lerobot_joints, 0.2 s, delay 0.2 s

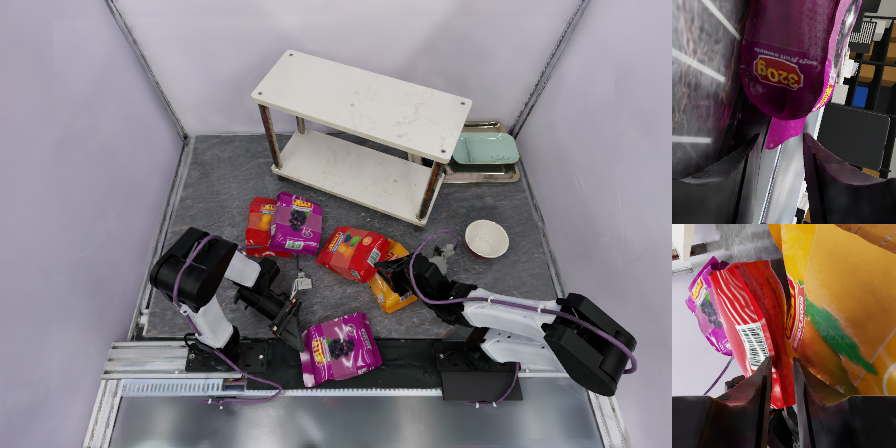R joints 49 64 14 13 18 99, 214 -84 77, 73 38 -57, -47 -32 -82, 18. L joints -23 99 22 -30 67 24, 29 127 31, -48 -80 -36, -25 -27 93, 31. Camera -167 11 973, 50 2 -87, 0 -100 -3
{"right_j1.pos": 48.9, "right_j2.pos": 63.6, "right_j3.pos": 13.8, "right_j4.pos": 12.9, "right_j5.pos": 18.0, "right_j6.pos": 98.7, "right_grip.pos": 21, "left_j1.pos": -23.2, "left_j2.pos": 99.3, "left_j3.pos": 21.5, "left_j4.pos": -30.2, "left_j5.pos": 67.1, "left_j6.pos": 24.1, "left_grip.pos": 37}

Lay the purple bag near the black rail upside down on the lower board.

{"right_j1.pos": 46.9, "right_j2.pos": 66.6, "right_j3.pos": 22.1, "right_j4.pos": 6.4, "right_j5.pos": 16.3, "right_j6.pos": 97.1, "right_grip.pos": 0, "left_j1.pos": -28.2, "left_j2.pos": 95.5, "left_j3.pos": 18.6, "left_j4.pos": -15.5, "left_j5.pos": 68.8, "left_j6.pos": 9.5, "left_grip.pos": 35}
